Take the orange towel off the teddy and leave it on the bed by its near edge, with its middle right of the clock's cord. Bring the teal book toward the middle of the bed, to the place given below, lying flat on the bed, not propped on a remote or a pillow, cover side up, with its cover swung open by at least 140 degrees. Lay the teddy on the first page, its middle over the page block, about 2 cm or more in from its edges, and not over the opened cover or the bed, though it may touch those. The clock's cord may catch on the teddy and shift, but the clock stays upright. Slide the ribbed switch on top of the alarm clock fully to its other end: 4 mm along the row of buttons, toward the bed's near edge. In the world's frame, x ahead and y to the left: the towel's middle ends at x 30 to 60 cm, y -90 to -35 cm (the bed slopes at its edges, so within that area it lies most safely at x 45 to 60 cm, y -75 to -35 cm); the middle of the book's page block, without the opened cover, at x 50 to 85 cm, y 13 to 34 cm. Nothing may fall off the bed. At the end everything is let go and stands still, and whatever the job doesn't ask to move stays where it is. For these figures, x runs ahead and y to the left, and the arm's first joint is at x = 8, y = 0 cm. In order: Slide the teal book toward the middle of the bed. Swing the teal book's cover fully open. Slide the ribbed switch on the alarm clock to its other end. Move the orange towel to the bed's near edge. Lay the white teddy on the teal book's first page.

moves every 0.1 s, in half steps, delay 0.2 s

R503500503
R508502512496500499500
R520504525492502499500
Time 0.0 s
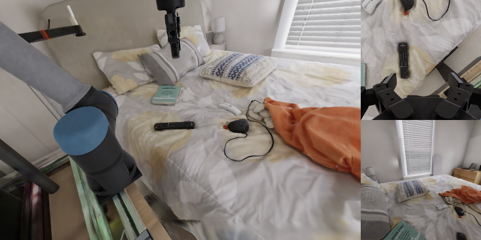C537 R495529373499600499497499400085

R532510545486504497500
R544516569482504497500
R555526596477506493500
R560538628472506489500
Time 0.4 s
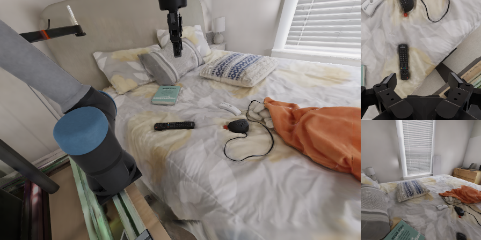C537 R497529376500600497497497400085

R557552662470506482500
R550570697469506475500
R532590731471506469500
R519576688478504474500
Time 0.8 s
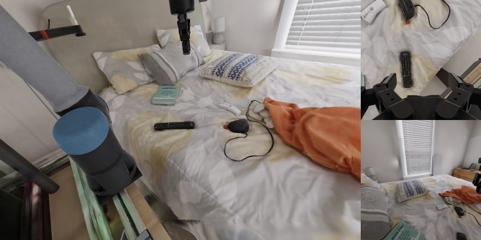C537 R505534392505599484493484401085

R495592711480504469500
R470610733482502463500
R468592687488502470500
R439614717490500464500
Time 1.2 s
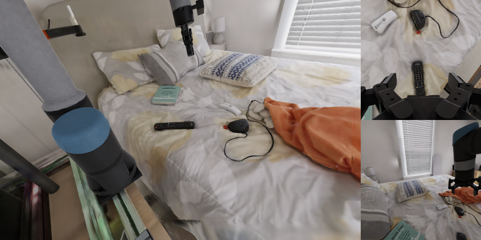C537 R507544417516595474489476404085

R405636733493500458500
R416614688496500466500
R381636707499498459500
R405604650501498470500
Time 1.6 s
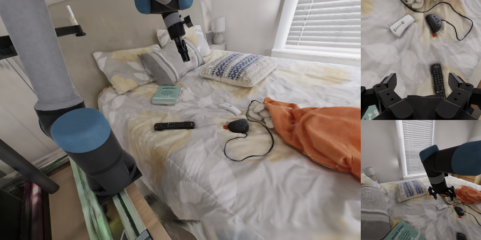C537 R500557444531590470484474405085

R371628667506496464500
R336650674510494459500
R360626641509496467500
R329642642512494464500
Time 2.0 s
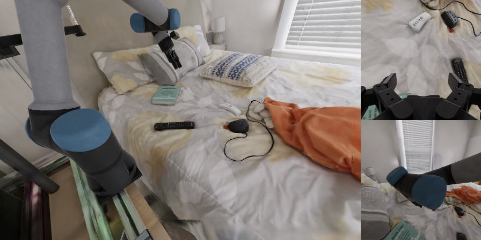C537 R487571464544585471482477404085

R311652633516492463500
R345622601513494471500
R331630593518492470500
R330628580519492473500
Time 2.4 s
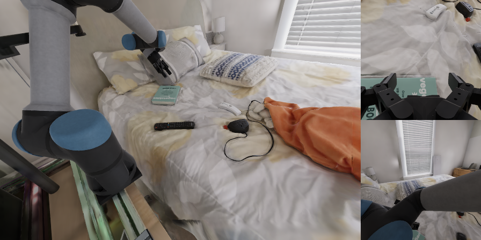C537 R467588482557579477481485403085

R329626569519492473500
R345614556518492477500
R380590539514494482500
R419562522509494488500
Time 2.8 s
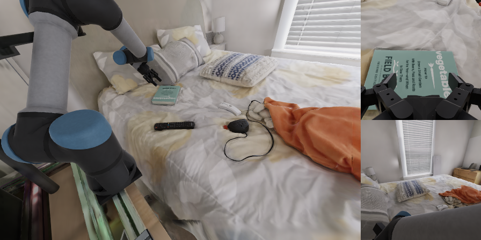C537 R450600490565574484483494402085

R453538512505496493500
R474522505
R487512501
R494508500
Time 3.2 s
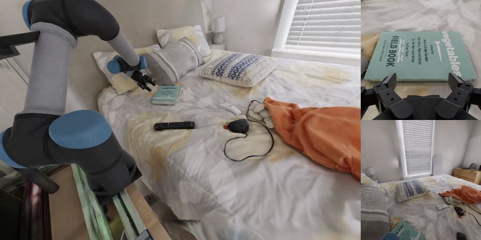C537 R438609494570571489485500401085

R496506499
R499506497
R499504497
hold
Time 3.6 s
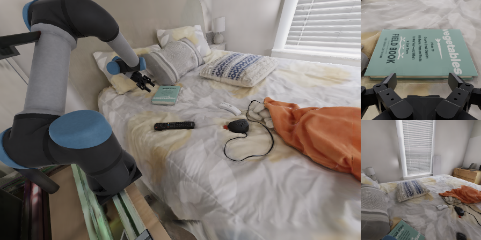C537 R437609494570571490485500401085

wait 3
R503512499
R504524501
R506534502
R507542503
R509546505499502502500
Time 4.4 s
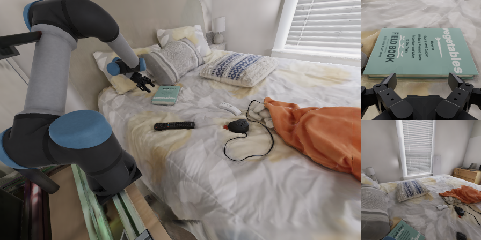C537 R437612494570571490486500401085

R509540505
R510540506
R511542504
R511538504
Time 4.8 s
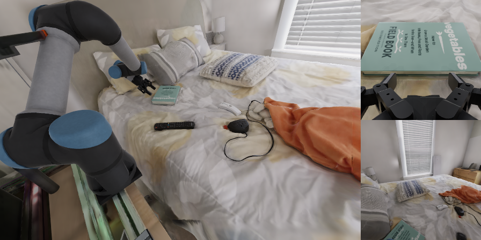C537 R438617494570571489485499401085

R518532503
R525524501
R535516499
R542510497
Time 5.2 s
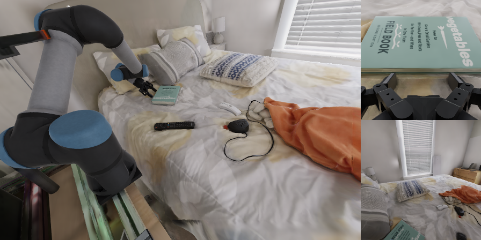C537 R439621494570571489485499401085

R547506495
R550504492
R552504492
R555502491
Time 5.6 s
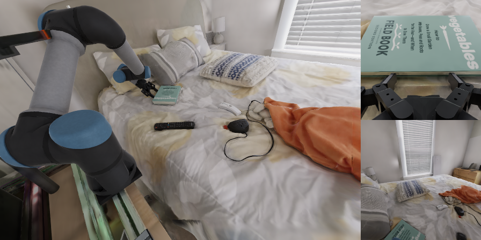C537 R443623494570571489485499401085

R552500492500502500500
R552498492
R552496494
R554494493
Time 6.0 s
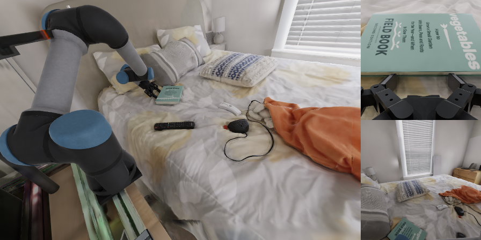C537 R449624493569571489485499401085

R554494493
R556494494502502501500
R556494494
R554494493
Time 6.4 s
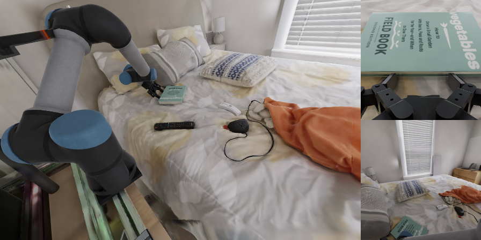C537 R454624492569571488484499401085

R554492493
R554492493
R554492493501502498500
R556492494
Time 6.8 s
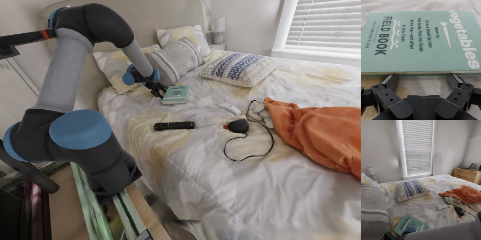C537 R460624491569571488484499401085

R556492494
R556492494
R553492495500502500500
R554492493
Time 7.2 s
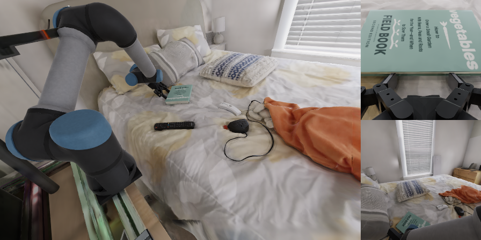C537 R466624490570571488484499401085

R554492493
R554492493
R554492493
R554492493
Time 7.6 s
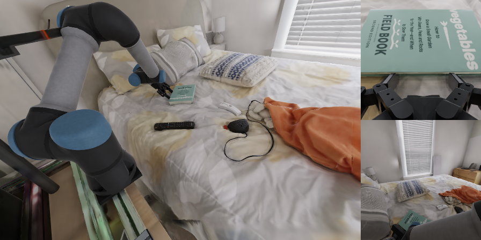C537 R471624489570571487483499401085

R556492494
R553492495502502501500
R553492495
R553492495
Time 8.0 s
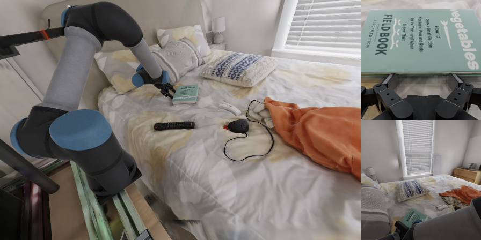C537 R478624488569571487483499401085

R554492493
R554492493
R555494491
R555494491
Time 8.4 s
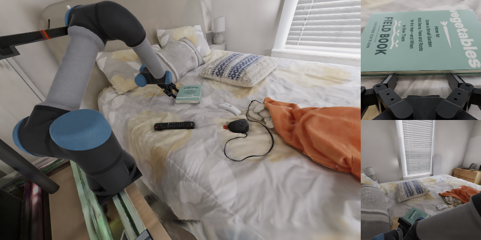C537 R483624488569571487483499402085

R552494492
R541492494
R532488495
R523480496
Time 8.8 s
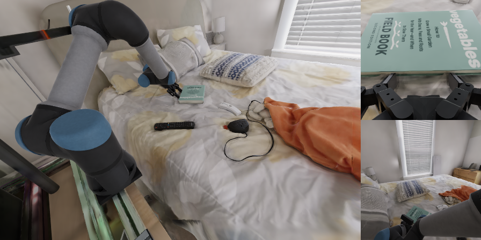C537 R489624487569571487483500402085

R516470498
R518460498
R520452499
R520452499
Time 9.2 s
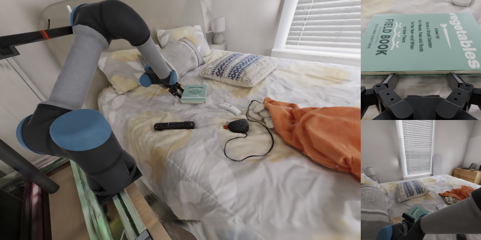C537 R491622486569571487483499402085

R522450498
R525450497
R527448497
R525454497
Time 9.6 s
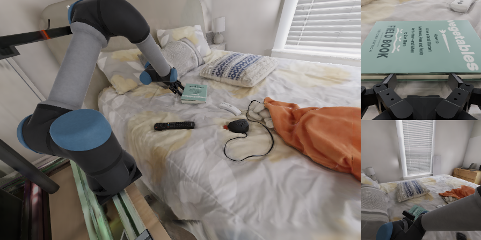C537 R493618486569571487482499402085

R527454497
R529456496
R532454495
R534454494
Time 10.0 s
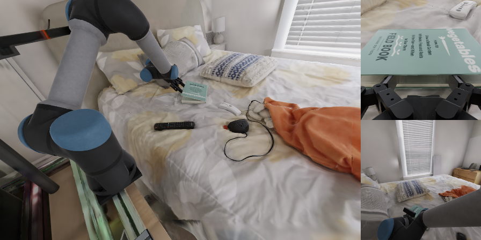C537 R496613485569571487482499402085

R534454496
R536456495
R538456496
R539458494
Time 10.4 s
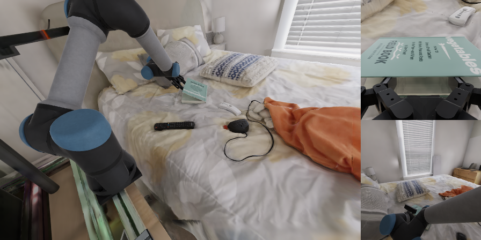C537 R499609485569571487482499402085

R541458494
R542458493
R534464494
R536464495
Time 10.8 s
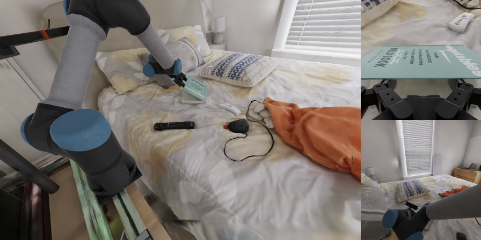C537 R503605484569571487482499402085

R536466495
R541466494
R543464495
R545464494
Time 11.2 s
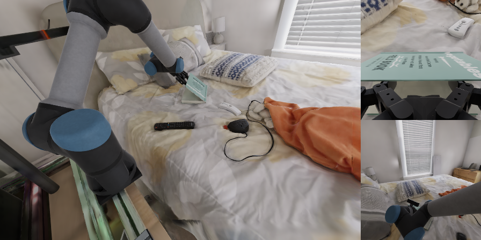C537 R507602483569571487482499402085

R543466495
R545466496
R546468497
R549470495
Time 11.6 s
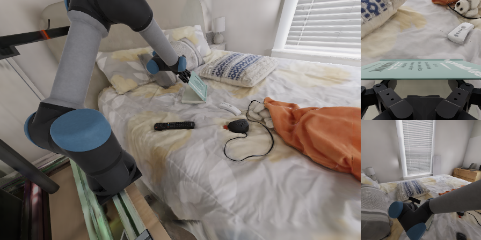C537 R512600482569571487482499402085

R551470496
R553472497
R553472497
R553472495
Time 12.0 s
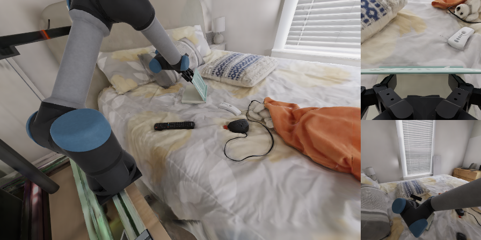C537 R517598481569571487482498402085

R553470495
R553476495
R553480495
R555484496
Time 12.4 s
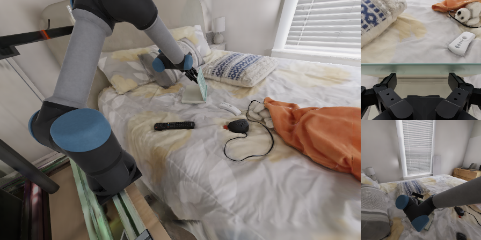C537 R522597480569571487482498402085

R555488496
R555494496
R556498494
R554500493
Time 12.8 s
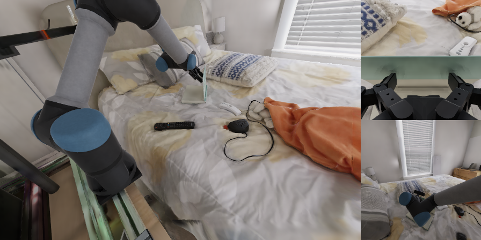C537 R528595479569571487482499402085

R552500492
R552506494
R550510494
R550514494
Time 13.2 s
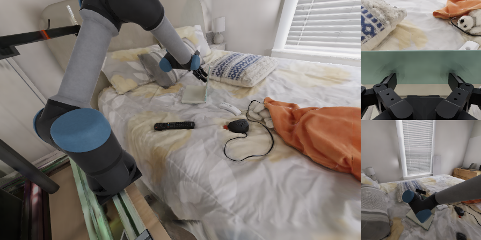C537 R533596478569571487482499402085

R550518494
R550520494
R550520494
R550520494
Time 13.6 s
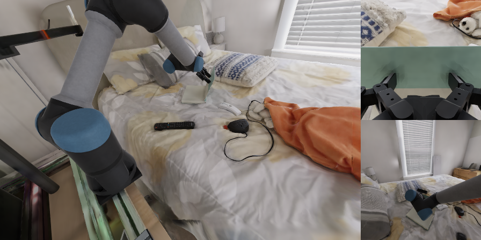C537 R539598477569571487482499402085

R545518496
R541522494
R538526496
R536530495
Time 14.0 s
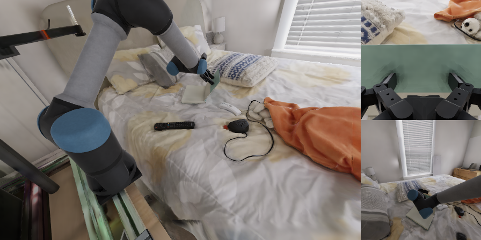C537 R544601477569571487482499402085

R536532495
R536534495
R538534496
R537536497
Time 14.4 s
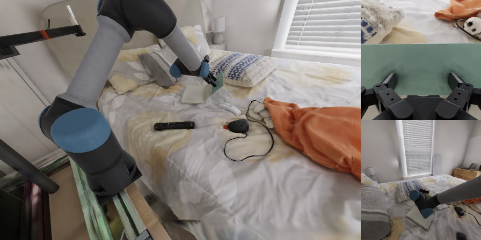C537 R548605476569571487482499402085

R534532496
R524512499500500500466
R515490499500500500466
R508474501500500500466
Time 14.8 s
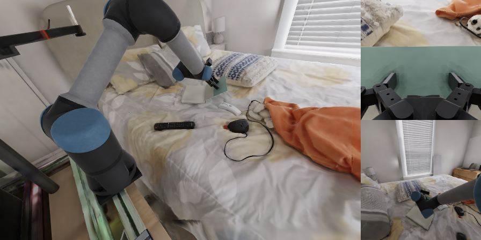C537 R551609475569571487482499402085

R506462502
R506450502503500499460
R506444502503500499460
R506440500503500499460
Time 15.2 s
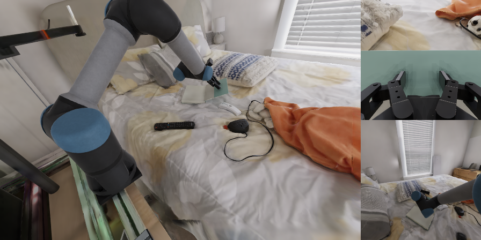C537 R552607475569571487482499402051

R506440500503500499460
R507438498500500500463
R507438498500500500478
R507438498500500500488
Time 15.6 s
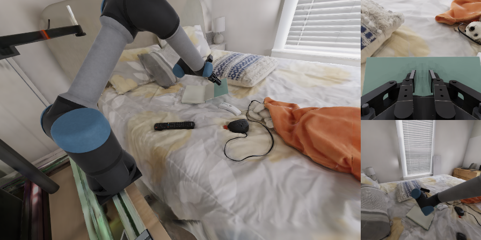C537 R552602475569571487482499402011

R507448498500502500489
R508460501
R508470501
R508476501
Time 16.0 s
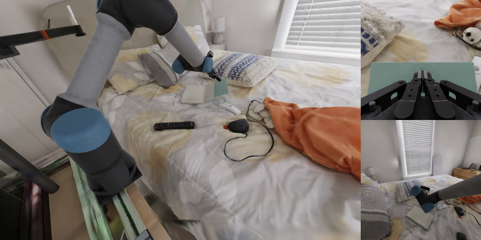C537 R552597475569571487482499402001

R506480500
R506482500
R506484500
R506488500
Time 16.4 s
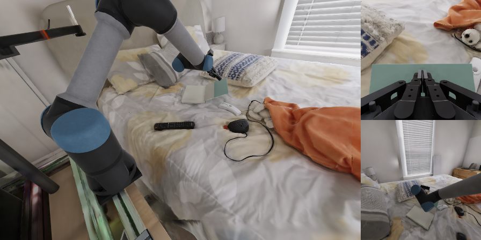C537 R552595475569571486482499402001

R504492501
hold
hold
hold
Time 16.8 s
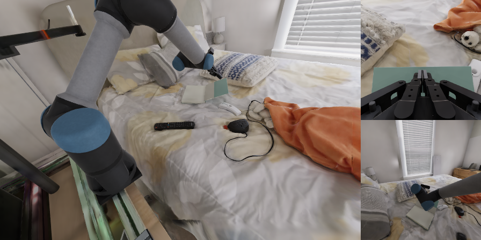C537 R553593475569571487482499402001

R498504499
R498504499
R498504499
R498504499
R498504499
R498504499
R498504499
R504508491501500503499
R520518465505506510499
R542534424511514521499
R566548375519526535499
R579560325526538549499
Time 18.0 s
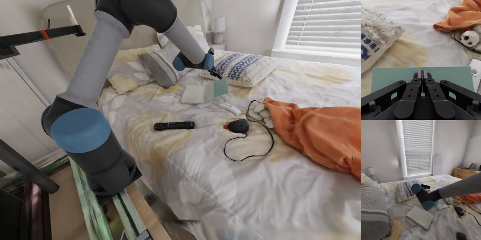C537 R554594474568572487481500402001

R581568280535552559499
R570570248544562569499
R547552297537552555499
R527546285541560559499
